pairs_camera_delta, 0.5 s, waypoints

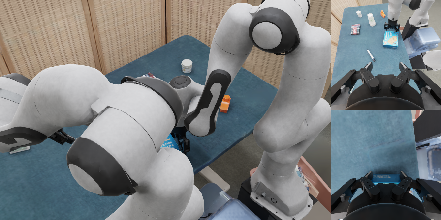R 50 137 1352, 1 70 72, 40 66 -64, 85. L -305 64 1071, 47 40 79, 51 61 -61, 85. Camera 1088, -1 -70 -71

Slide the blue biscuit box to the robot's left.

R: position x=-51 y=+11 z=-8 rotation rx=-0.5 ry=-3.6 rz=-3.7 | L: position x=+0 y=+0 z=+0
